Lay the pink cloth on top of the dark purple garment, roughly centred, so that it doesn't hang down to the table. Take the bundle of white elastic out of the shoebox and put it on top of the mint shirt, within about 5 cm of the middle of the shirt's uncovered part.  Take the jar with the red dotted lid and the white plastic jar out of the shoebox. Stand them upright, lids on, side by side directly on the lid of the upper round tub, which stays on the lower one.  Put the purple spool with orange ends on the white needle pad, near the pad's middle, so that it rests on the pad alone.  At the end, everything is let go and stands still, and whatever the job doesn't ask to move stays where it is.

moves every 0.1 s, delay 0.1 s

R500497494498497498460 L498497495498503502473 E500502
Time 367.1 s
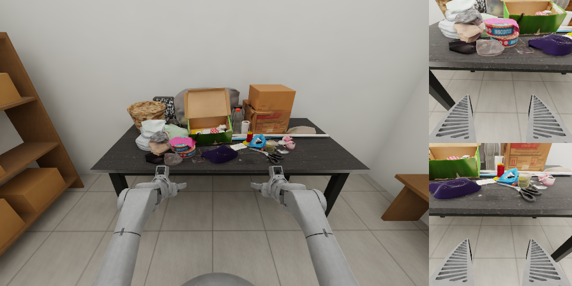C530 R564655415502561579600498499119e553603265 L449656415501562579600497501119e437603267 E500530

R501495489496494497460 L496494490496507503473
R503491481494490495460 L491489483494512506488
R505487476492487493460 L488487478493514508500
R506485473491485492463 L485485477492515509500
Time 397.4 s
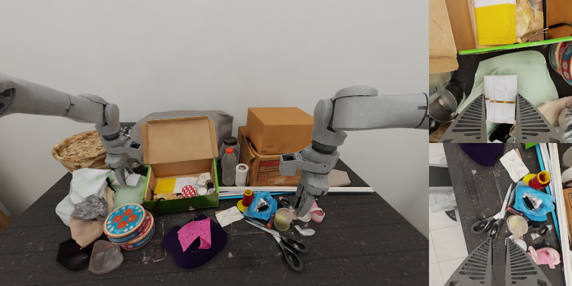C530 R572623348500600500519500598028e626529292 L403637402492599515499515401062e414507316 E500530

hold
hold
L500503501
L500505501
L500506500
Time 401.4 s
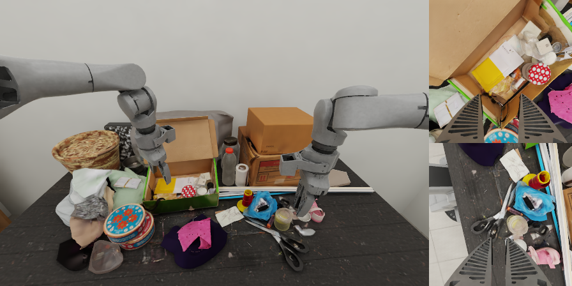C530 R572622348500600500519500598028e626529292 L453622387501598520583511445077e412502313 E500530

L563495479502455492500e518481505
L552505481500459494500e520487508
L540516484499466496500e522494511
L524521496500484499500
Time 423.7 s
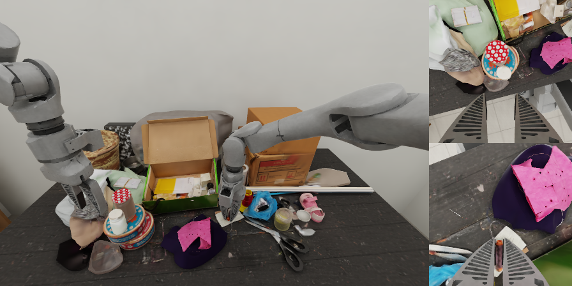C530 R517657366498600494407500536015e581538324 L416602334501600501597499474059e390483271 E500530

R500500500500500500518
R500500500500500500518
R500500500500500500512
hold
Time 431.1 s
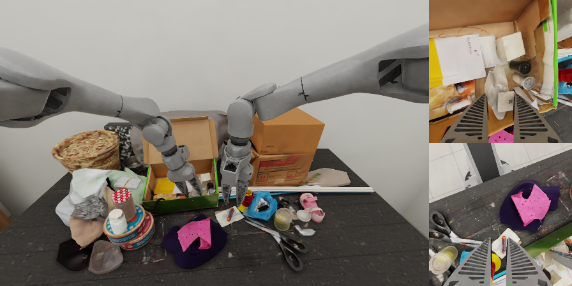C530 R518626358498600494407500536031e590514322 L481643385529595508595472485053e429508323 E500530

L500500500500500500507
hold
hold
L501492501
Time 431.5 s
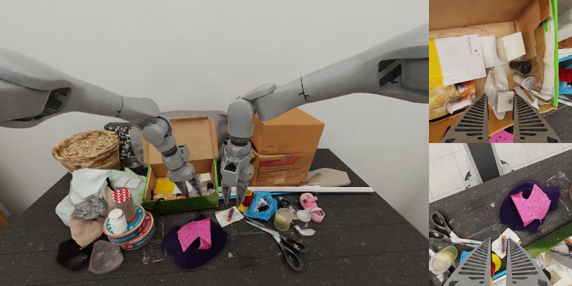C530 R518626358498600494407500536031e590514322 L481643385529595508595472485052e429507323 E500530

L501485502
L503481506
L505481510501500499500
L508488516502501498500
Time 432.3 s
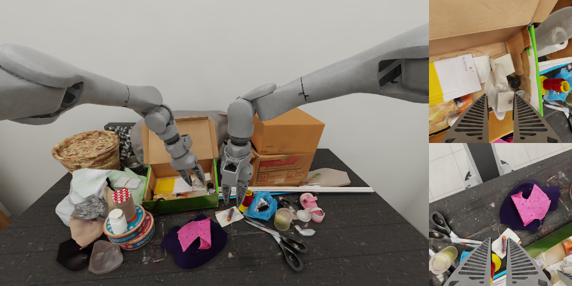C530 R518626358498600494407500536031e590514322 L485635395532594511593470481052e435507325 E500530

L505509505
L502506501
L501502500e497504501
L501500499e496503500
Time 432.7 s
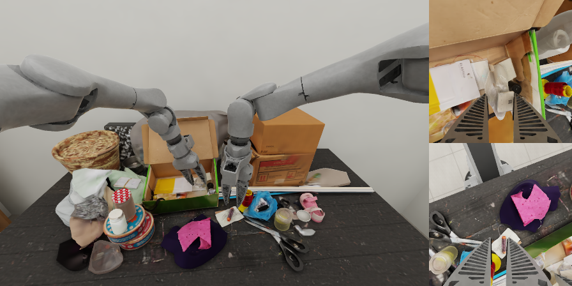C530 R518626358498600494407500536031e590514322 L487636398533594511593470479052e440511326 E500530

L498503498
L499502499
hold
hold
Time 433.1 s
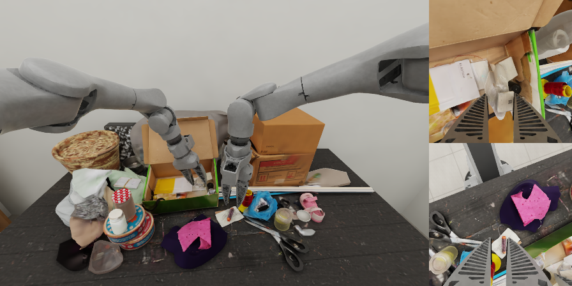C530 R518626358498600494407500536031e590514322 L486637398533594511593470480052e439511326 E500530

L501502499
L501504499
L501505499
L501505500
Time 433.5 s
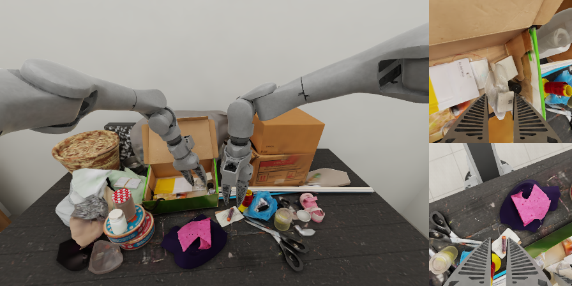C530 R518626358498600494407500536031e590514322 L486638397533594510593470480052e439512326 E500530

L501503501
hold
hold
hold
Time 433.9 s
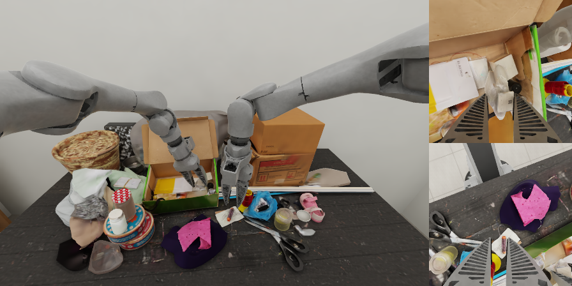C530 R518626358498600494407500536031e590514322 L487639397533594510593470480052e439512326 E500530

hold
L499502501
L498503501
L498505500
L500500500
L500500500
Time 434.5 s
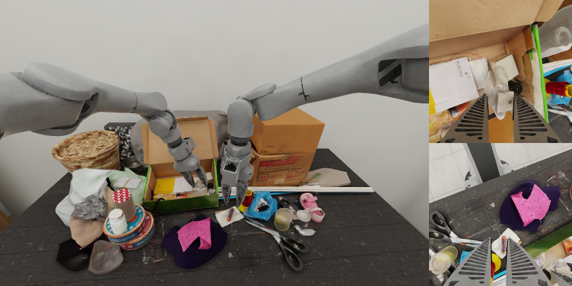C530 R518626358498600494407500536031e590514322 L487640397533594510593470479052e439513326 E500530

hold
hold
L500500500500500500522
L500500500500500500522
L500500500500500500513
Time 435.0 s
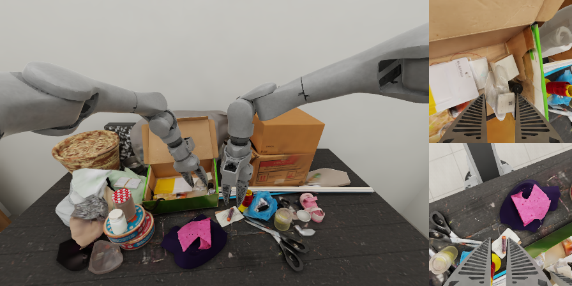C530 R518626358498600494407500536031e590514322 L487640397533594510593470479071e439513326 E500530

hold
hold
hold
L496488499
L492476498
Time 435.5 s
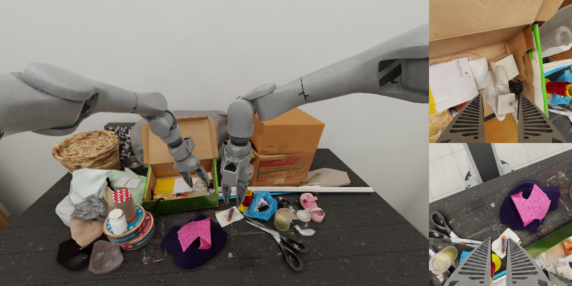C530 R518626358498600494407500536031e590514322 L486639397533594510593470479073e438512326 E500530

L485458494
L479447490
L469446481498500508500
L462451472495501517500
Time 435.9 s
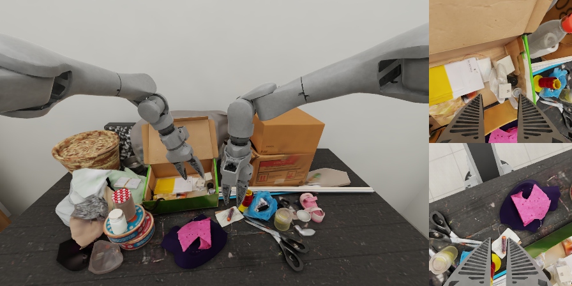C530 R518626358498600494407500536031e590514322 L477621392528596509595474481073e432499321 E500530

L465455470495502518500
L468458471496503517500e513466488
L476468478497503513500
L485477485498502509500
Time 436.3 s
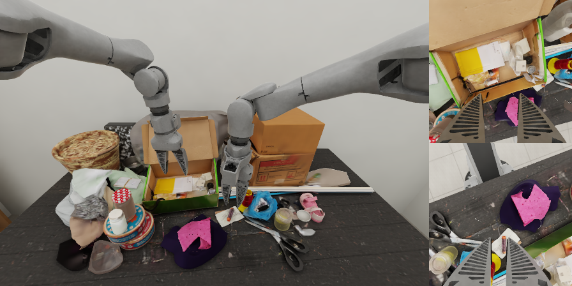C530 R518626358498600494407500536031e590514322 L464608381507600502598494480073e434488317 E500530

L493488492499501505500
L499495498
hold
hold
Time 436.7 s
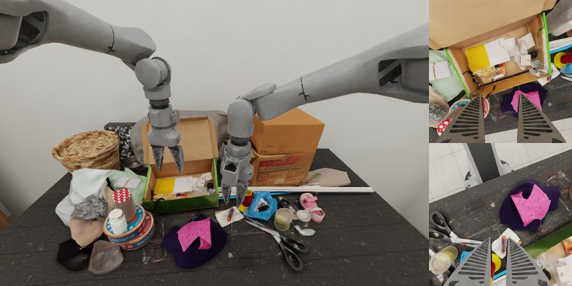C530 R518626358498600494407500536031e590514322 L461604379501600501598500479073e437483315 E500530

hold
hold
hold
hold
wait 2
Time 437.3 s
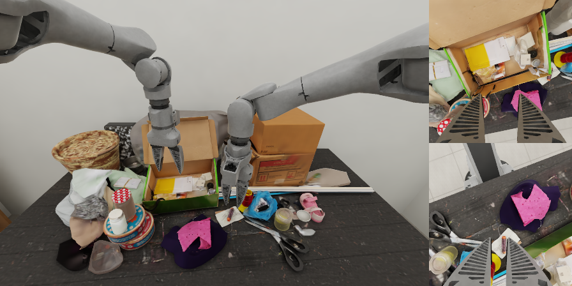C530 R518626358498600494407500536031e590514322 L461604379500600501598500479073e437483315 E500530

hold
hold
hold
hold
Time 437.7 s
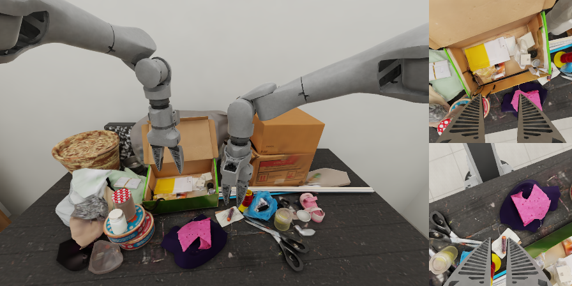C530 R518626358498600494407500536031e590514322 L461604379500600501598500479073e437483315 E500530

hold
hold
hold
hold
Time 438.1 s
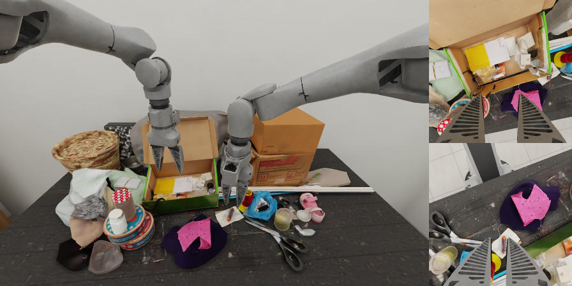C530 R518626358498600494407500536031e590514322 L461604379500600501598500479073e437483315 E500530

done
